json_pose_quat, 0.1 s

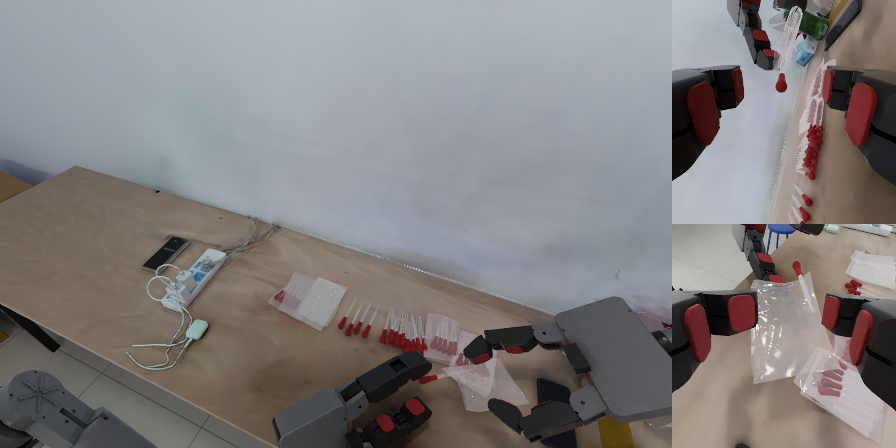R 392 -282 151, -1 83 -56, 100 3 2, 51. L 402 -163 140, 45 -89 -7, -29 -8 -95, 106. Base. Camera 133 0 804, 75 0 -66, 0 -100 -1
{"right": {"position": [0.392, -0.282, 0.151], "rotation": [0.330, -0.612, -0.636, -0.334], "gripper": 0.051}, "left": {"position": [0.402, -0.163, 0.140], "rotation": [0.058, -0.276, 0.676, -0.681], "gripper": 0.106}, "base": [0.000, 0.000, 0.000]}

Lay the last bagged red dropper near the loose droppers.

{"right": {"gripper": 0.041}, "left": {"position": [0.405, -0.174, 0.144], "rotation": [0.063, -0.276, 0.677, -0.679]}}
